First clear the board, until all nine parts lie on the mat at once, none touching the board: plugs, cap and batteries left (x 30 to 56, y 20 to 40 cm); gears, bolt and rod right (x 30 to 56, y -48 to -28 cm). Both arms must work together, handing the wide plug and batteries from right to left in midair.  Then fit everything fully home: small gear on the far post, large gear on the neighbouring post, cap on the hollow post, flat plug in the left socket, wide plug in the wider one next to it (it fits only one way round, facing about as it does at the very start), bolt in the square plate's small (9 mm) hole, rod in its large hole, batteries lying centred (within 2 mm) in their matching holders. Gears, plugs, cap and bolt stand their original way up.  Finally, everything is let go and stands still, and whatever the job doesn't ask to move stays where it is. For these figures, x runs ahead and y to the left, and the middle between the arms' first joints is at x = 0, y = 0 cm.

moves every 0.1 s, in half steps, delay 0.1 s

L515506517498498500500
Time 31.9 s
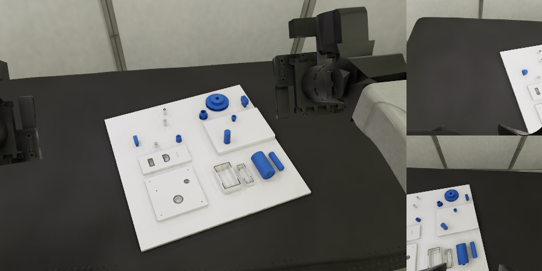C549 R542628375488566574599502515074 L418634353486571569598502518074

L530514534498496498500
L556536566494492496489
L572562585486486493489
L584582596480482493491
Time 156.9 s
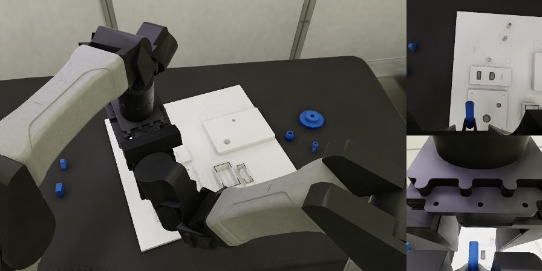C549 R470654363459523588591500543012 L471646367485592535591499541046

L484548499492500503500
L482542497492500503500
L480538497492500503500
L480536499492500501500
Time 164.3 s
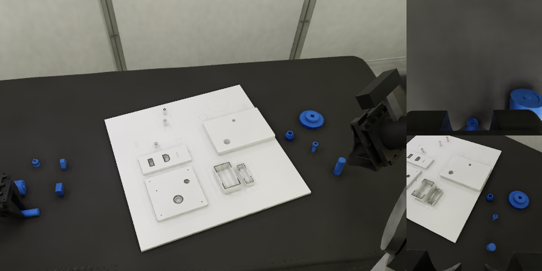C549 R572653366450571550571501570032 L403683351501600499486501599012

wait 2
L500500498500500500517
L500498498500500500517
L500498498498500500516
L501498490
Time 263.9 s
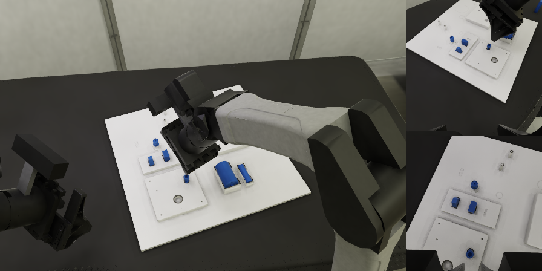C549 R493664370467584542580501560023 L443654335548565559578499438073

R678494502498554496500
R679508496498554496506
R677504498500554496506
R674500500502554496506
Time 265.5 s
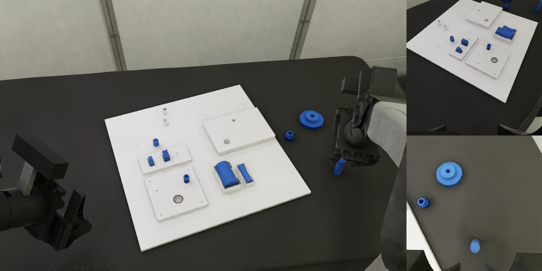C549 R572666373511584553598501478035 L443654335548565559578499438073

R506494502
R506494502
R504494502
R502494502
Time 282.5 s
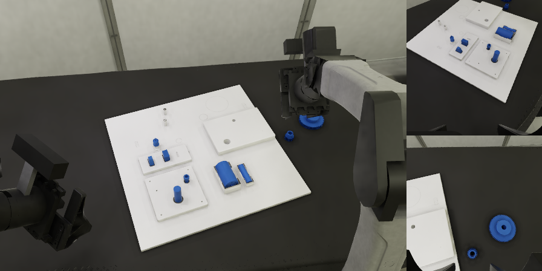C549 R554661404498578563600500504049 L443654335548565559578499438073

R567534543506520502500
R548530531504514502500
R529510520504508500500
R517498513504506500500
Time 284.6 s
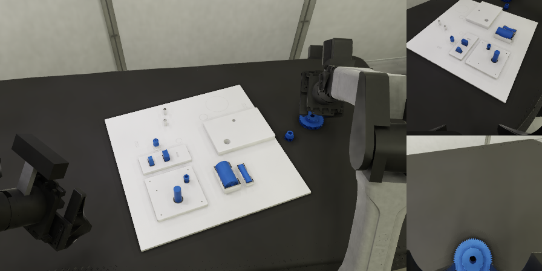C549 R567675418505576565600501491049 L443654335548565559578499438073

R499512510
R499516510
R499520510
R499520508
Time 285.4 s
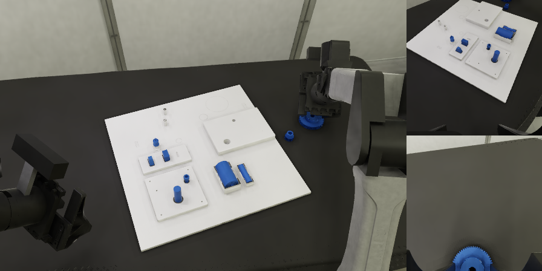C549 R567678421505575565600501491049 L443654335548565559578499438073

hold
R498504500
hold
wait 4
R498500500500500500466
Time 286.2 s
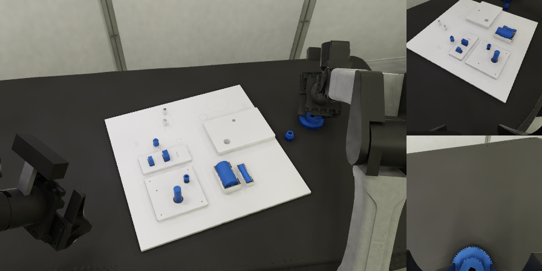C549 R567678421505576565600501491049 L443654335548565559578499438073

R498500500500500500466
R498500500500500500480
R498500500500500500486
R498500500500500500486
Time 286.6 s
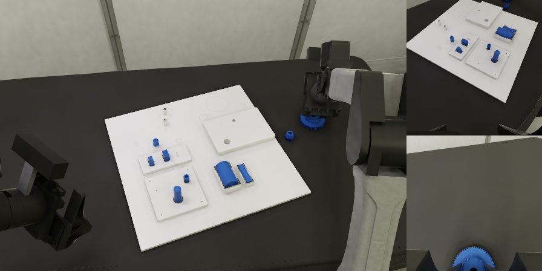C549 R567678421505576565600501491030 L443654335548565559578499438073

R498500500500500500486
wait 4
R493458510506498498490
R487414519514496499490
R447394514512488499490
R405384506508480499490
R354400494506470498490
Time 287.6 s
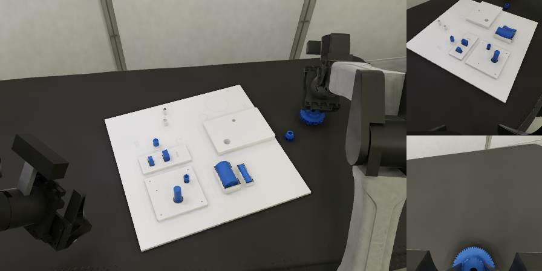C549 R565674422504576565600501493030 L443654335548565559578499438073

R328420488506466500490
R325438486506466500490
R331450486508468501490
R334448495512470503490
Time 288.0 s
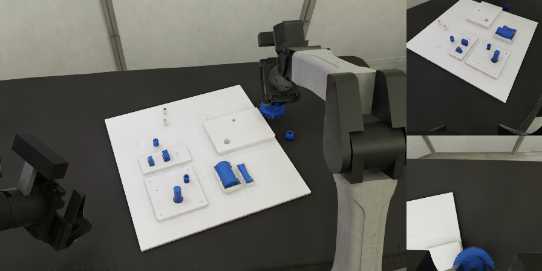C549 R536667420490577563599501514030 L443654335548565559578499438073

R334454497510470503490
R332464497508470503490
R330482494504470502490
R339516481496470498490
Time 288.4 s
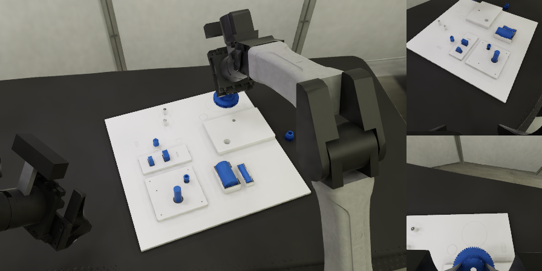C549 R507659421476572566594501534030 L443654335548565559578499438073

R344536471490470495490
R368552471490474495490
R387558474492478495490
R425550483494484498490
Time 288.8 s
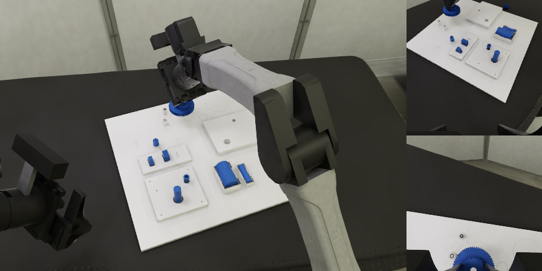C549 R481664417466574558587501549030 L443654335548565559578499438073

R449538488496488498490
R472518492498492500490
R486504497
R490496497
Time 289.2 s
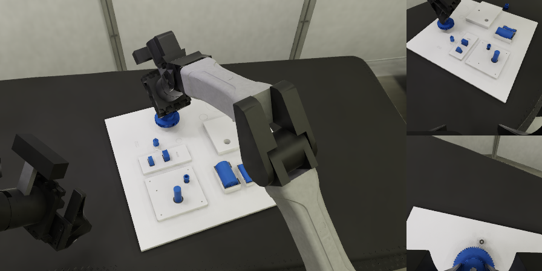C549 R474671416465576555585501553030 L443654335548565559578499438073

R492496497
R490496495
R492498495
R492496495
R492498495
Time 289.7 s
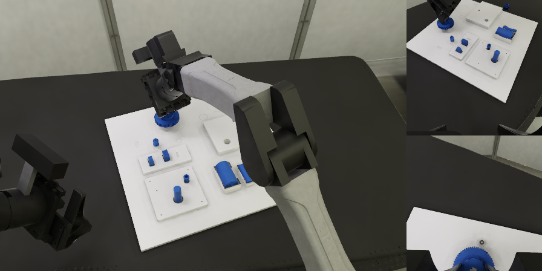C549 R474671416464576555584501554030 L443654335548565559578499438073

R494498498
R496498498
hold
hold
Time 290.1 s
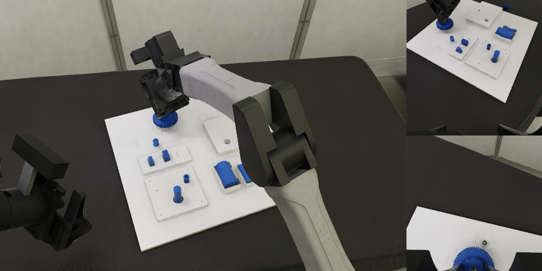C549 R473671415463576554583501555030 L443654335548565559578499438073

hold
R500502500
R500506500
R500510500
R500516498
R502520496496502496490
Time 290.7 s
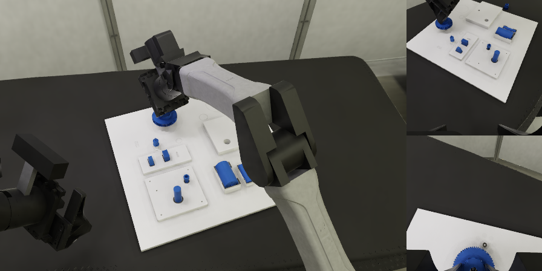C549 R472670416463575555583501555030 L443654335548565559578499438073

R502526494494502496490
R504526494494502496490
R504520494496502496490
R506514494
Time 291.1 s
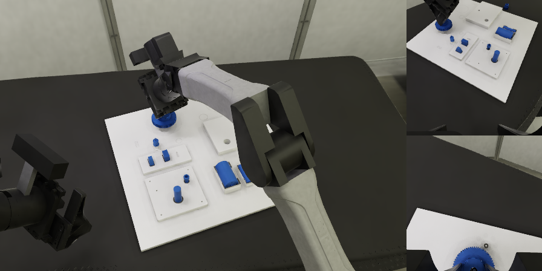C549 R472672416463575555583501555030 L443654335548565559578499438073

R506512494
R504512494
R504512494
R504512494
R504512494
R504512494
R504510494
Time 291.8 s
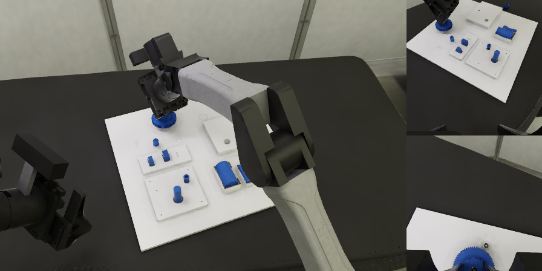C549 R472672416463575555583501555030 L443654335548565559578499438073

R504512494
R504512494
R504510496
R506508496
R506504496
R508502497
R508500497
R508498497
R510494499
R510494499
R510494499
R510494499
R510494499
R506490502
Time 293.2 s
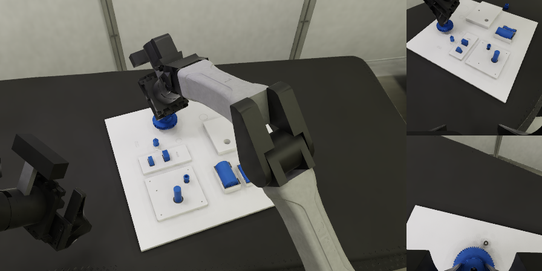C549 R472673415464576554584500555030 L443654335548565559578499438073

R506490502
R504490502
R502490500
R500490500
R502490500
R500490502
R500490502
R500490504
R500492504
R500494504
R500500502
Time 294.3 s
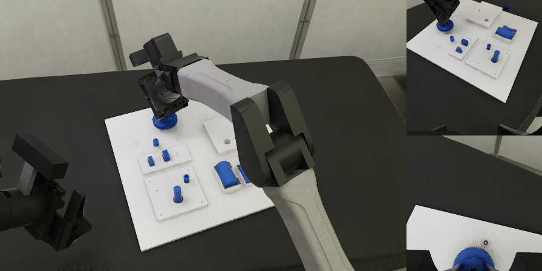C549 R473672415464576554584500555030 L443654335548565559578499438073

R500502502
R500504502
R500504504
R500508502
R500508502
R500510502
R500510502
R500510502
R500510502
R500510502
R500510502
R500508500
R502506500
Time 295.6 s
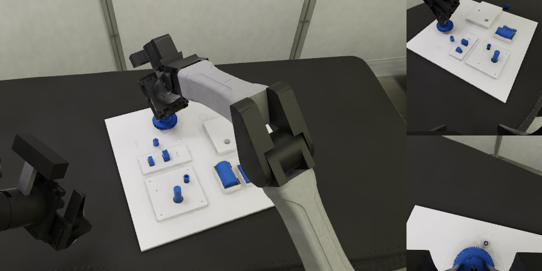C549 R472673415464576554584500555030 L443654335548565559578499438073

R502504500
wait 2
R500506500
R500510502
R500514502
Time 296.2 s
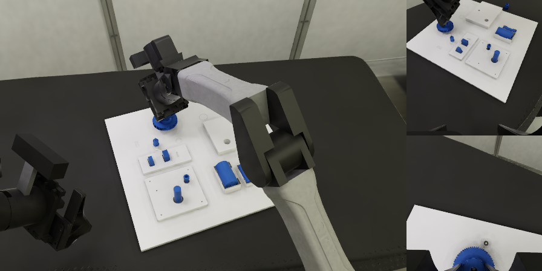C549 R472674415464576554584500555030 L443654335548565559578499438073

R500518502
R500522502500500502490
R500522502
R500516502
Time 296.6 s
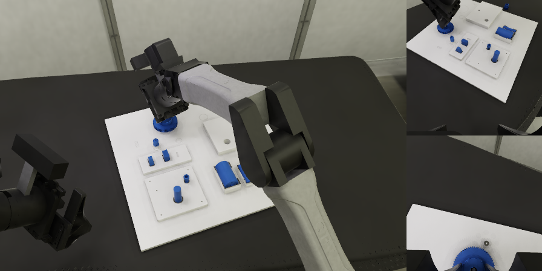C549 R472676415464576555584500555030 L443654335548565559578499438073

R500508502
R500508502
R500508502
R500506502
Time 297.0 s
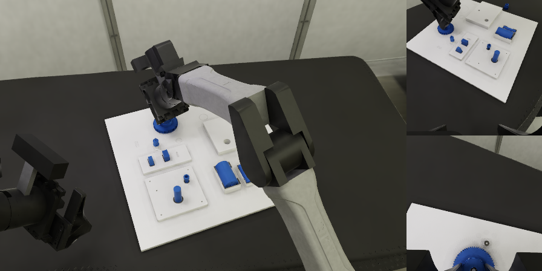C549 R472676415464575555583500555030 L443654335548565559578499438073

R500506502
R500506502
R500506502
R500506502
R500504502
hold
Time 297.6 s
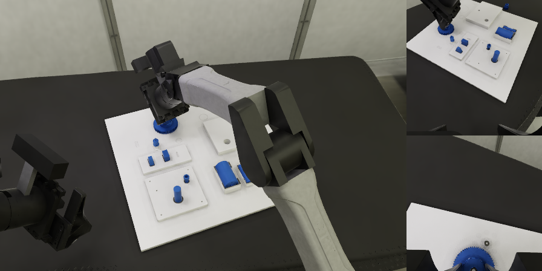C549 R473677415463576554583501555030 L443654335548565559578499438073

hold
R500500500500500500514
R500498502500502500512
R500500500500500500510
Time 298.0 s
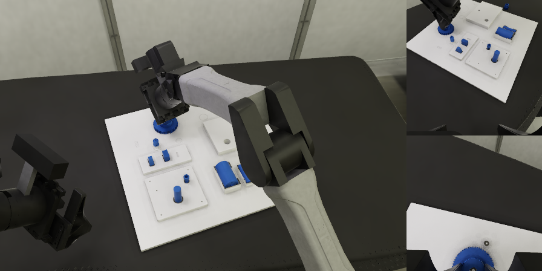C549 R473677415463576554583501555037 L443654335548565559578499438073

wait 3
R498478500504500502500
R498460502506500502500
R498442500508500505500
R498424498510500505500
R508382497513502509500
R515340493519504511500
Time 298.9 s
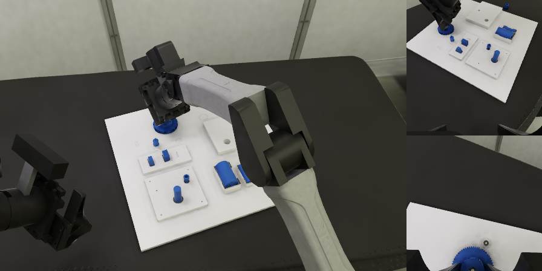C549 R473677415464576554583501555039 L443654335548565559578499438073

R563346488521514511500
R610374481519524509500
R650426476516532507500
R666468473512536503500
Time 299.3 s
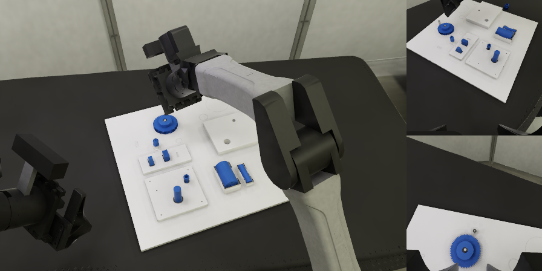C549 R483663412464571560586501550039 L443654335548565559578499438073

R667486465510536501500
R661484463512534501500
R657472467514534503496
R656466471516534503500
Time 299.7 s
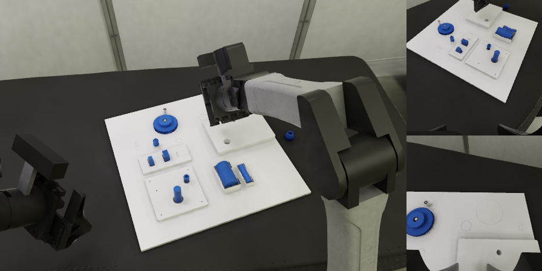C549 R511668406476571566594501533039 L443654335548565559578499438073

R652476470516534501495
R649488466512532501500
R628498469510528501500
R608498473510522501500
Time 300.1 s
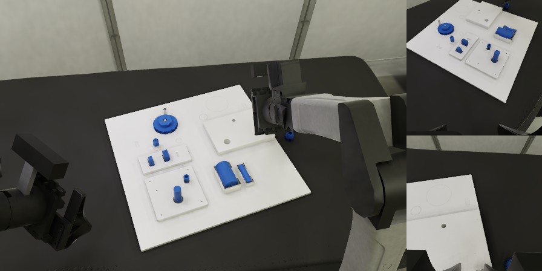C549 R537671401490569572599501514033 L443654335548565559578499438073

R573490483512514501500
R549484487512508499500
R522472496512500499500
R508466499512498499500
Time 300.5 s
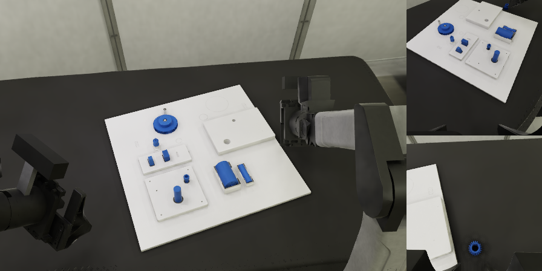C549 R550676398497568573600501503033 L443654335548565559578499438073

R500460504512496499500
R498458504512496499500
R500458504512496499500
R500458504512496499500
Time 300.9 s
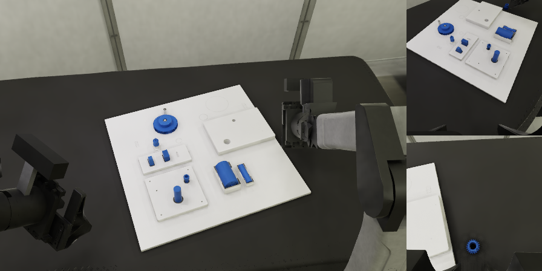C549 R551676398497568573600501503033 L443654335548565559578499438073

R500464504510498499500
R502480502
hold
R500504498
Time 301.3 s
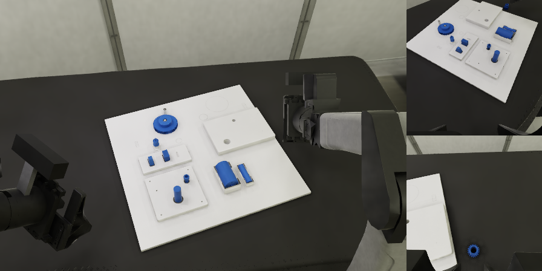C549 R551671398497564577600501504033 L443654335548565559578499438073

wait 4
R499508512
R498514524
R499516522
R498524526
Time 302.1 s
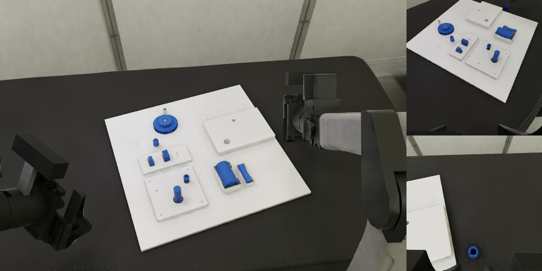C549 R551672399496564577600501504033 L443654335548565559578499438073

R498522532
R498518536
R498516532
R498512526
